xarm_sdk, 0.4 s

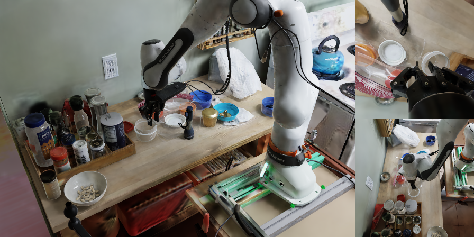R 458 276 63, -4 5 -100, -33 94 6, 38. Camera -549 781 915, 68 -42 -60, -53 -85 0
arm.set_servo_cartesian([457.6, 275.6, 62.7, 176.3, -1.2, -160.9])
arm.set_gripper_position(370)

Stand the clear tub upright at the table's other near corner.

arm.set_servo_cartesian([458.2, 280.0, 47.9, 175.4, -0.1, -160.4])
arm.set_gripper_position(371)
